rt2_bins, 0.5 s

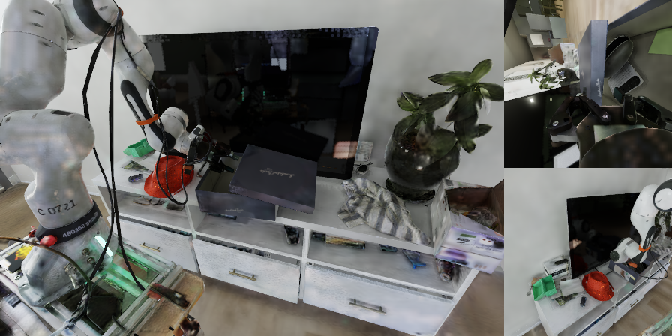R 525 -119 158, 28 -87 -41, -5 42 -91, 67. Camera -167 -636 695, 71 45 -54, 50 -86 -6

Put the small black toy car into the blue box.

0 112 185 150 164 126 103 57
